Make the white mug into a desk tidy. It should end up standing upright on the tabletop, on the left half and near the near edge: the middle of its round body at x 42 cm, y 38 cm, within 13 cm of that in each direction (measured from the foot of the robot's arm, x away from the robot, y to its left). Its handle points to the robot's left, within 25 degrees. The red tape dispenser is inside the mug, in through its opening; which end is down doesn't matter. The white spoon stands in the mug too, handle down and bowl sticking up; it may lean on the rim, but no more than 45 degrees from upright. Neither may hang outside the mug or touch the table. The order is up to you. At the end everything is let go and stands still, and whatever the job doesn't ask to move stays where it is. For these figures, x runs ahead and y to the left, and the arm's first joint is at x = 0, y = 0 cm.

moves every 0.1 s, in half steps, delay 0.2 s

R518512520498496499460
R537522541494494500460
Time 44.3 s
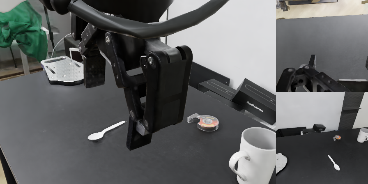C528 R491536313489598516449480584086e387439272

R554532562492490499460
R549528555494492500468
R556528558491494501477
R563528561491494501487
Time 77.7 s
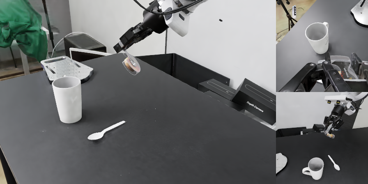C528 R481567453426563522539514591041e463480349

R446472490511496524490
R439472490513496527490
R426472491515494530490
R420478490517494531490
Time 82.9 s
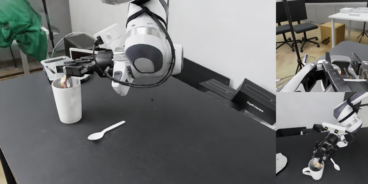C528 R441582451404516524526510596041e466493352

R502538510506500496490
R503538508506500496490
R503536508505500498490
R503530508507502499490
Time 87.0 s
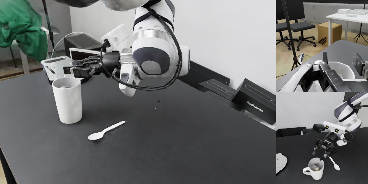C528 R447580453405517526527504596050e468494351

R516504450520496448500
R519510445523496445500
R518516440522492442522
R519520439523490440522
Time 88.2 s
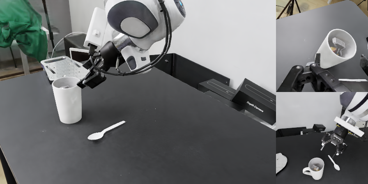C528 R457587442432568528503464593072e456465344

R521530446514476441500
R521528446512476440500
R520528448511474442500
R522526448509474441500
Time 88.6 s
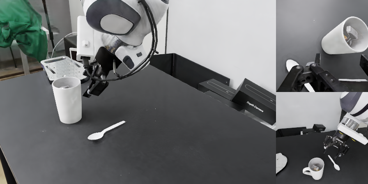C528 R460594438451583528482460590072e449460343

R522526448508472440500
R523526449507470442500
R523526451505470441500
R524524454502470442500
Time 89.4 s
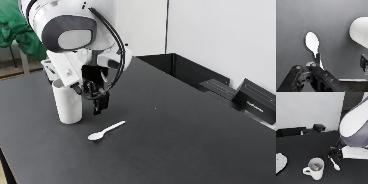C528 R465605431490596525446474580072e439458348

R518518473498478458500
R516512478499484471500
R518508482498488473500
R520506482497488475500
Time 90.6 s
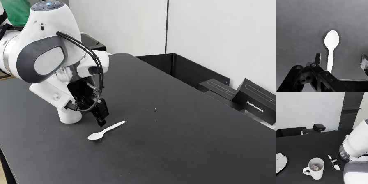C528 R467613427518596522427498568072e423463358

R508490490500496494500
R501492492
R496494494
R497494497
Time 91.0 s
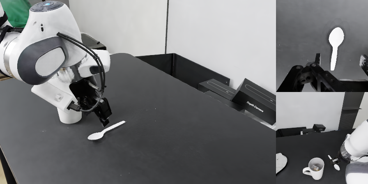C528 R469612426521595523426500567072e422463358

R498494499
R500494500
R500494500
R498496499
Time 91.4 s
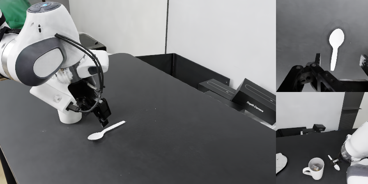C528 R469612426521595523426500567072e422463357

hold
hold
hold
hold
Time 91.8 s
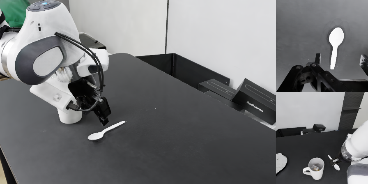C528 R469611426521595523426500567072e422462357

R498518499
R499536497
R498536499
R500548500
R505552504
R507548509
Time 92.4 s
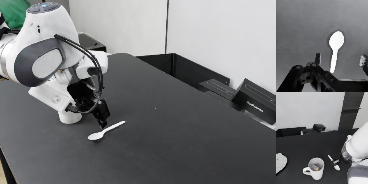C528 R467614424520596522425501567072e423464358

R508546512
R510544517
R509540519
R509538521
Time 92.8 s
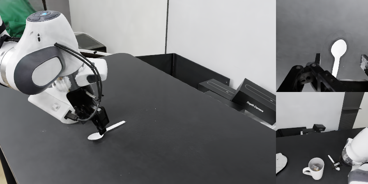C528 R467618423520596521425501567072e424466360

R509538521
R509534521
R509534519
R509534519
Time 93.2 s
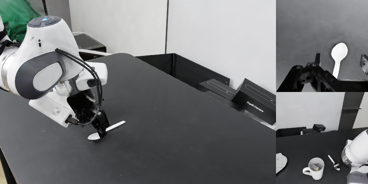C528 R467620423520596521425501566072e424468361

R509530519
R509528519
R508524518
R508522518
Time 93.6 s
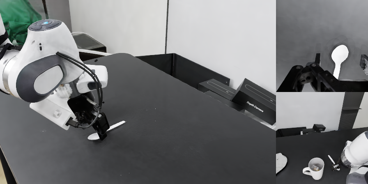C528 R467622423520596521425501566072e425469361

R508520516
R508520516
R507520514
R507516509
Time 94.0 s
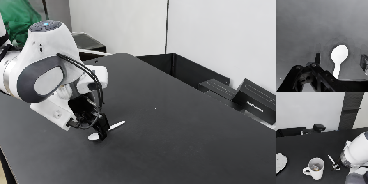C528 R468623424520595522425501566072e425470362

R504510506
R500502504
hold
R498494499
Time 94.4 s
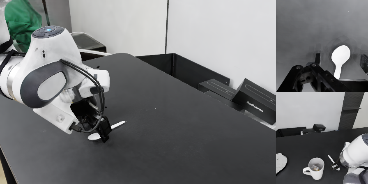C528 R469625426521595523426500567072e427473363

R497494497
R497496497
R497496497
R497496497
R497496497
R497496497
R497496497
R498494495
R498494495
R496494494
R496494494
R496496494500500500460
R498496495500500500460
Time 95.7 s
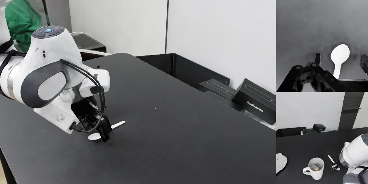C528 R469625426521595523426500567070e427472363

R497498497500500500460
R499498497500500500460
R498498499500500500460
R500500500500500500461
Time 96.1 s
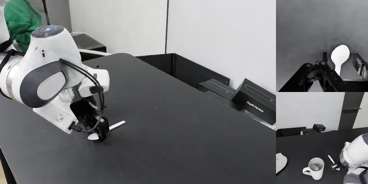C528 R468625425521595523426500567040e427472363

R500500500500500500469
R500500500500500500471
R500500500500500500472
R500500500500500500472
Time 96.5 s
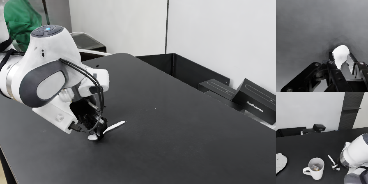C528 R468624425521595523426500567028e427471363

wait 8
R499476502500502504490
R499452502501504509490
R497430501500510520490
R494416498498514530490
R494410498498520540490
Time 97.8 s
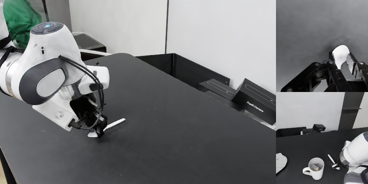C528 R468621426519595524426498567028e428468360

R494406498498522547490
R493408497496524550490
R489412500496526550490
R486416507495526552490
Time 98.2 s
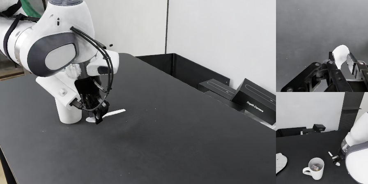C528 R468608426502598522435485574028e434458350

R482418516495526552490
R483420525495526552490
R483420530494526552490
R483422534491526553490
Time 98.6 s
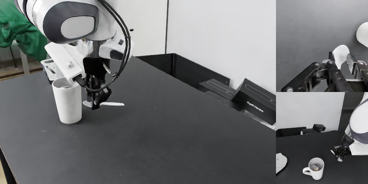C528 R466594426479596519451472583028e438451340

R483422536491526553490
R483422541488526554490
R484420543488526554490
R485422546487526553490
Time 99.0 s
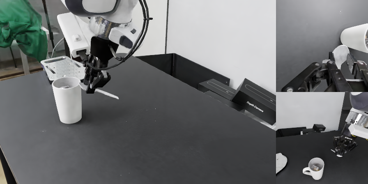C528 R463582428458589517467468589028e441450337

R485424550485524552490
R486430555482524553490
R486434559482522553490
R484440565482522553490
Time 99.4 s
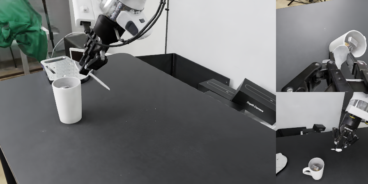C528 R460571430442580516483469594028e444451336

R484444569479520554490
R482450575478520553490
R482454579478518553490
R481470581478516552490
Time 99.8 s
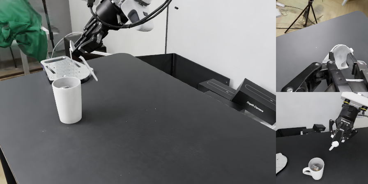C528 R456561435427566514498477597028e448455339

R485482576480514548490
R488494569482512542490
R494504560485510537490
R500508552487508531490
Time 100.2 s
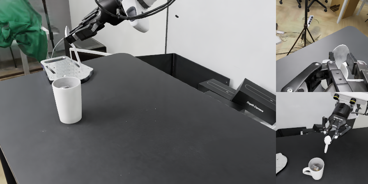C528 R451556443415552512507488599028e453463344

R503508545491506527490
R505508541492506525490
R505506539493506523490
R503506538493506523490
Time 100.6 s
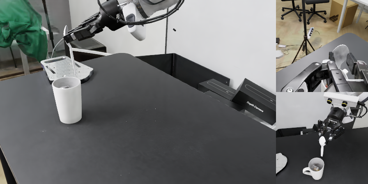C528 R449558447410543511510496599028e457472348

R504506536493506521490
R507504531495506517490
R509500525496504514490
R511498520500504511490
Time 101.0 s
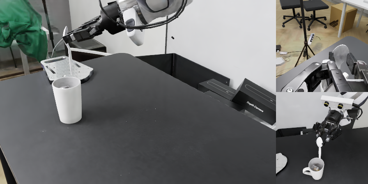C528 R448559449408538511511499599028e459475350

R512496518501504509490
R512496518501504509490
R510496517501504509490
R509498515499504508490
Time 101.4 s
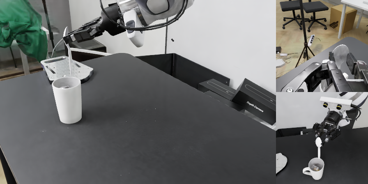C528 R448559450408537511512500599028e460478350

R508500512500502506490
R505500509
R502498505
hold
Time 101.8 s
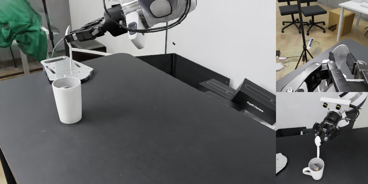C528 R449559452407534512513500599028e461480351

hold
hold
R497500497
R498500495
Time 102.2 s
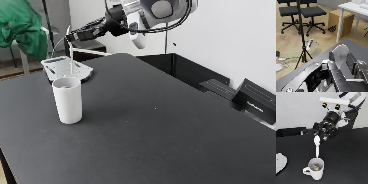C528 R449559452406533512513500599028e461482351

R498500495
R498500495
R498500495
R498500495
R498530495
R498560495
R498582495
R501604498
R504614502504500495490
R506612502505500493490
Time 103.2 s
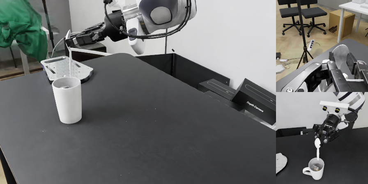C528 R449565451406532512514503599028e462484352

R506586507505498493490
R510572508506498492490
R511562511506496492490
R511560511506496490490
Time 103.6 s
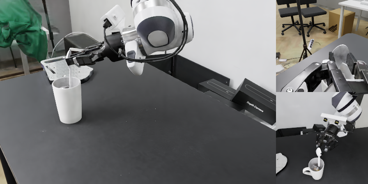C528 R448578450406531513514504599028e463491354

R511558511506496492490
R511554511506498492490
R511550511506498492490
R511548509506498492490
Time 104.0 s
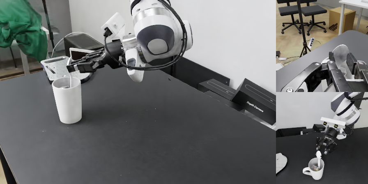C528 R448583450406531512514504599028e463494355

R510546508506498492490
R510546508506496492490
R508542508506496492490
R510536508508496492490
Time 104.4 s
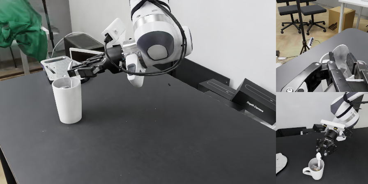C528 R448586450406531513514504599028e464496355

R510530508508498492490
R510526508506498492490
R510524508506498492490
R508524508506498492490
